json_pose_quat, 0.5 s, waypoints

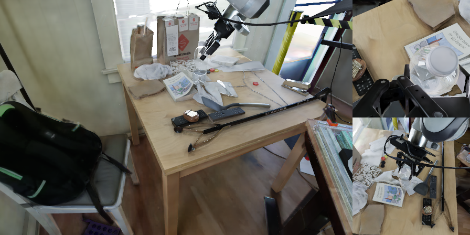R 390 578 230, -10 55 -83, 98 18 1, 62. Camera -466 484 571, 75 18 -63, 25 -97 2
{"arm": {"position": [0.390, 0.578, 0.230], "rotation": [0.222, -0.611, -0.736, -0.190], "gripper": 0.062}}

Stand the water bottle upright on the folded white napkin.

{"arm": {"position": [0.510, 0.521, 0.225], "rotation": [0.218, -0.656, -0.693, -0.205], "gripper": 0.022}}
